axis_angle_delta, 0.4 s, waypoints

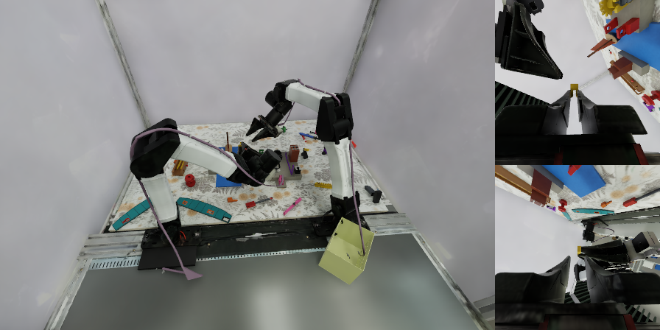R 303 -2 216, -28 68 -67, -77 -58 -27, 30. L 254 35 204, 98 0 -21, -17 55 -81, 16. Camera -381 67 707, 73 -6 -69, -8 -100 0

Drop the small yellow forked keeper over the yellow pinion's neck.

right position: -1.0 0.6 0.0; rotation: 0.17 0.98 0.09 3.2; gripper: 3.0
left position: 0.0 0.0 -0.1; rotation: 0.79 0.53 -0.30 0.8; gripper: 0.0
